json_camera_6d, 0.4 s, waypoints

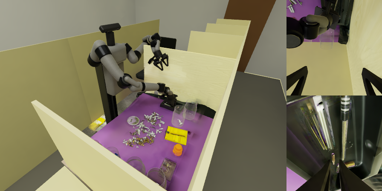R 256 90 1186, 34 79 51, 72 -57 40, 13. L 165 -220 1076, 49 84 22, 54 -50 68, 89. Camera 769, 0 -83 -56
{"right": {"position": [0.256, 0.090, 1.186], "rotation": [-0.605, -0.236, 0.761, 0.721, -0.569, 0.396], "gripper": 0.013}, "left": {"position": [0.165, -0.220, 1.076], "rotation": [-0.680, 0.214, 0.701, 0.543, -0.496, 0.678], "gripper": 0.089}}

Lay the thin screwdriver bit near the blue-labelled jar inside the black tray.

{"right": {"position": [0.249, 0.047, 1.163], "rotation": [-0.604, -0.238, 0.760, 0.721, -0.569, 0.394], "gripper": 0.014}, "left": {"position": [0.165, -0.220, 1.076], "rotation": [-0.680, 0.214, 0.701, 0.543, -0.496, 0.678], "gripper": 0.089}}
